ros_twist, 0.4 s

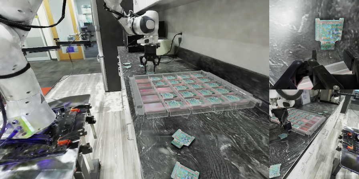R 601 287 39, -5 -10 -99, 91 -41 -1, 55. Camera 334 -521 324, 17 88 -45, 98 -21 -3

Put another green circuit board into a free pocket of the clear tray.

twist: {linear: {x: -0.003, y: -0.002, z: -0.034}, angular: {x: 0.00, y: 0.01, z: 0.00}}
gripper: {position: 0.055}
